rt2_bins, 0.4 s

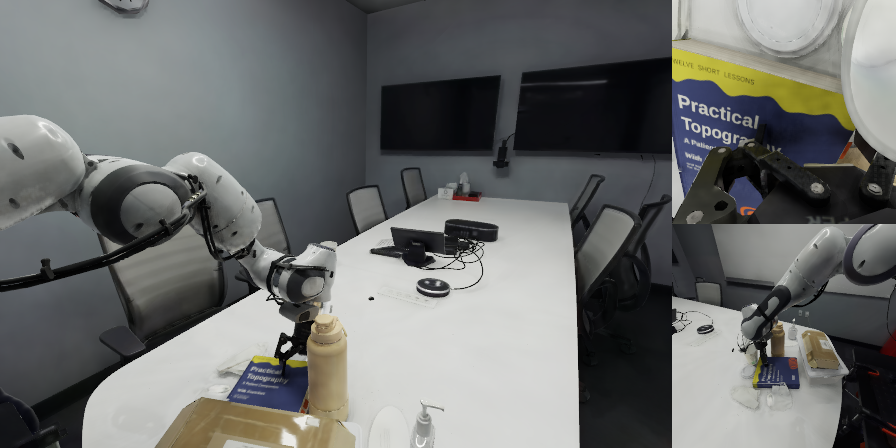R 653 -61 36, -24 6 -97, 56 -81 -19, 88. Camera 111 -532 638, 81 53 -26, 55 -84 -1

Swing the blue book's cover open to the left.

0 127 131 128 128 128 128 0
